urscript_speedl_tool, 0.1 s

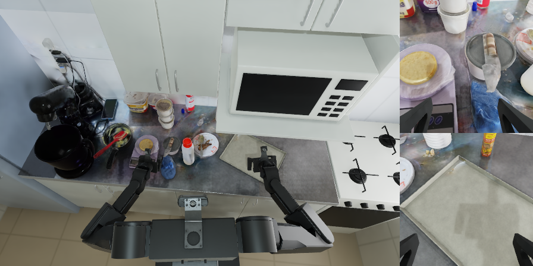R 304 1109 549, -8 64 76, 99 0 11, 100. L -254 1148 575, 20 53 82, 97 -1 -23, 69. Camera 1274, 0 84 54, 100 0 0

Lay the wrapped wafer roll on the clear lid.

speedl(in_tool([0.000, 0.000, 0.000, 0.00, 0.00, 0.00]), a=5) # right
rq_move(0) # right
speedl(in_tool([-0.016, -0.018, -0.049, 0.02, 0.25, -0.05]), a=5) # left
rq_move(77) # left
